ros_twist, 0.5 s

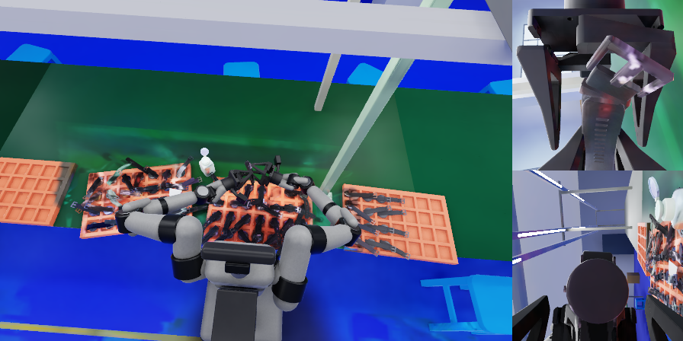R 450 5 201, 26 96 11, -3 12 -99, 66. L 422 18 204, 59 -79 -16, -6 16 -99, 19. Camera -126 -37 1303, 46 2 -89, 9 -100 2

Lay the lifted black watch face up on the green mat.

right_twist: {linear: {x: 0.005, y: 0.019, z: 0.000}, angular: {x: 0.00, y: 0.00, z: 0.00}}
right_gripper: {position: 0.066}
left_twist: {linear: {x: 0.002, y: 0.002, z: -0.004}, angular: {x: -0.08, y: -0.05, z: 0.00}}
left_gripper: {position: 0.005}
